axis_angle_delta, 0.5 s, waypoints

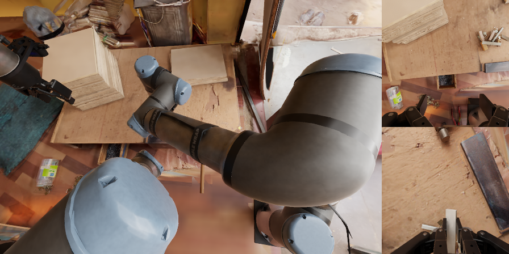R 420 209 79, 0 -1 -100, -94 34 0, 19. L 297 502 331, -1 0 -100, 2 -100 0, 88. Camera 81 -4 767, 36 11 -93, 13 -99 -7

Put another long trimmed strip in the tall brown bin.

right position: 0.0 0.1 0.6; rotation: 0.88 -0.45 -0.16 0.3; gripper: 0.0
left position: 0.0 0.0 0.0; rotation: -0.60 0.80 0.03 0.1
